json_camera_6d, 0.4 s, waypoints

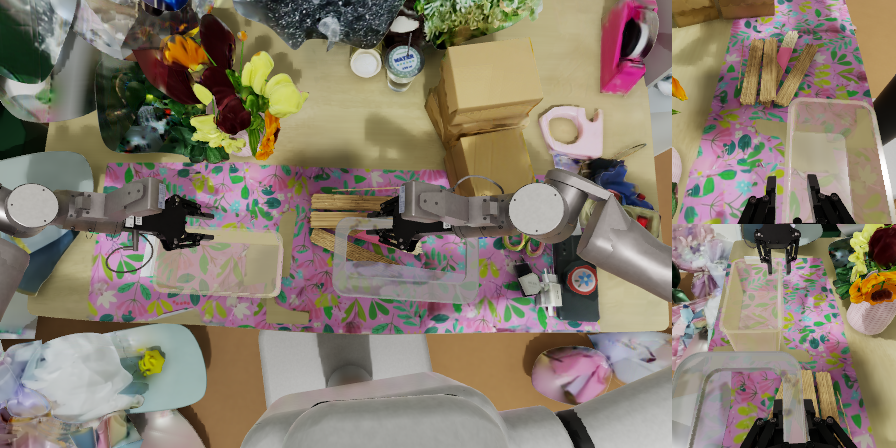R 62 1 794, -80 7 60, 7 -98 20, 18. L -222 5 847, 77 12 63, 4 97 -24, 29. Camera 973, 0 -20 -98
{"right": {"position": [0.062, 0.001, 0.794], "rotation": [-0.602, -0.196, -0.774, 0.067, -0.978, 0.196], "gripper": 0.018}, "left": {"position": [-0.222, 0.005, 0.847], "rotation": [0.636, -0.210, -0.742, 0.040, 0.970, -0.240], "gripper": 0.029}}

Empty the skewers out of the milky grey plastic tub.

{"right": {"position": [0.062, 0.001, 0.794], "rotation": [-0.602, -0.195, -0.774, 0.065, -0.978, 0.196], "gripper": 0.000}, "left": {"position": [-0.356, 0.032, 0.818], "rotation": [0.652, -0.397, -0.646, 0.359, 0.912, -0.199], "gripper": 0.030}}
